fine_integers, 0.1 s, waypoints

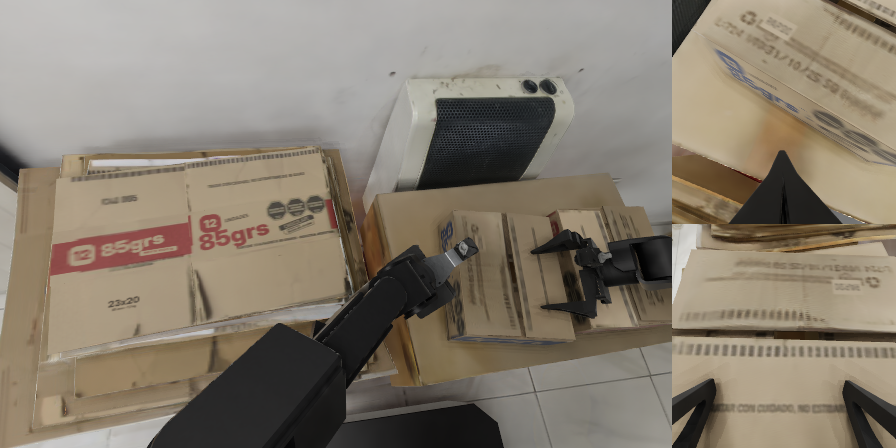R 439 -146 106, 10 66 -74, 99 -14 1, 99. L 466 60 97, 28 -59 -76, -91 -42 0, 0. Camera 315 322 733, 38 -15 -92, -12 -99 11
43918,-14648,10617,-19330,-16844,-7500,9926,46569,5983,9748,22317,-14199,8216,0

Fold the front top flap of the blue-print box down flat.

43719,-14625,10217,-19208,-16796,-7609,9980,46592,5978,9840,22253,-14241,8280,0
